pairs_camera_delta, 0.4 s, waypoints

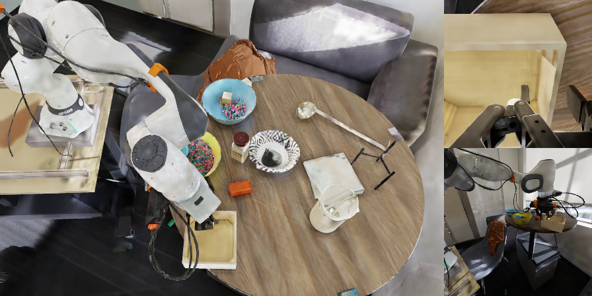R -21 175 827, 32 49 81, 3 -86 51, 44. Camera 840, 0 -51 -86

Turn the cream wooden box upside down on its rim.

position x=+1 y=+2 z=+0 rotation rx=-0.5 ry=+0.3 rz=-0.1 grip=+1
